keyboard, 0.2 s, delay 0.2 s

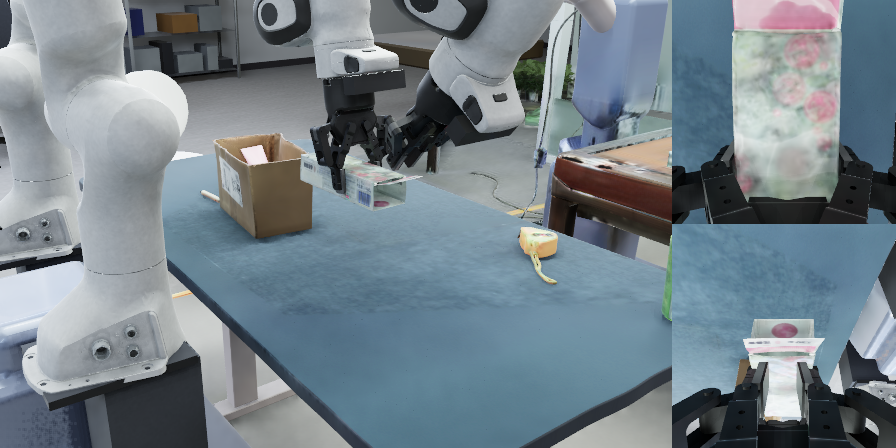R 93 258 935, -36 76 53, -82 0 -57, 21. L 31 319 1024, 10 98 -14, -82 0 -58, 56. Camera 539, 0 36 93, 100 1 0

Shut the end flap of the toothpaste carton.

R> a2 f19 w4 L> f1 x40
